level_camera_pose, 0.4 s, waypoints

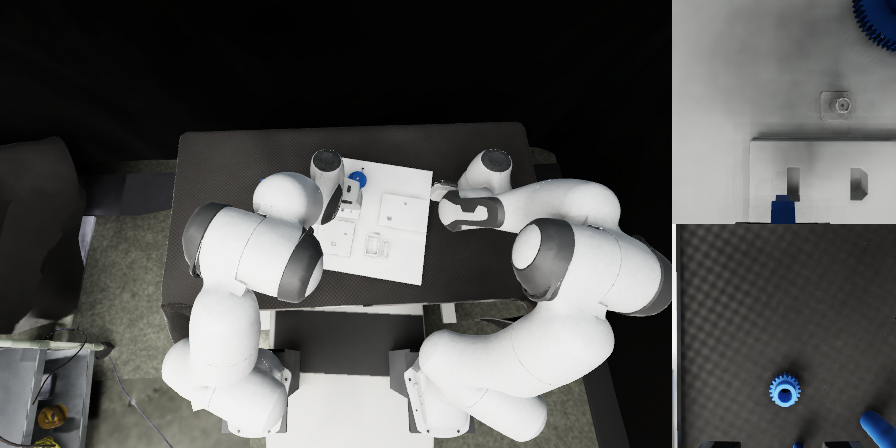R 369 1092 434, 0 100 0, 98 0 -18, 33. L -27 1118 443, -1 100 -2, 98 1 -17, 9. Camera 1173, 0 95 32, 100 0 0
R592773359500600500598500482033 L493779361499600498598501483009

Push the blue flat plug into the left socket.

R593773358500600500598500482034 L495783363501600500598499482000
